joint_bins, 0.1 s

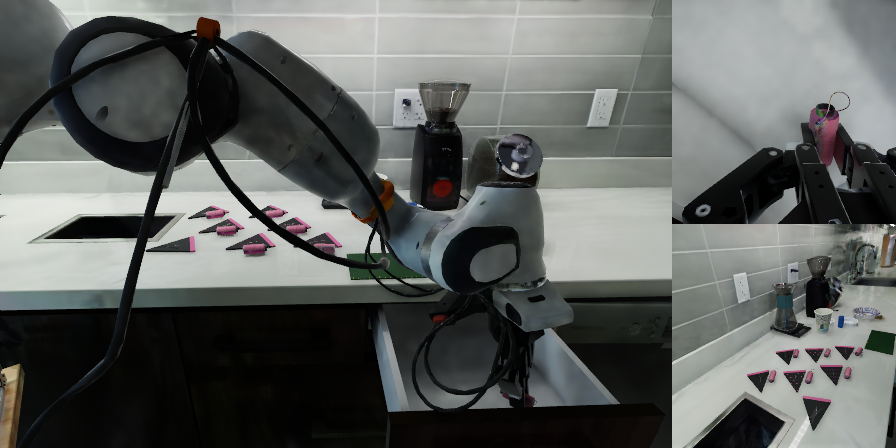R joints -5 66 -16 -66 4 138 61, 748 -243 -120, 7 -21 -98, 96 28 1, 19. Camera 261 -426 351, 53 76 -38, 82 -58 0

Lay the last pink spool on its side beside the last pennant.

132 117 127 119 127 126 127 0
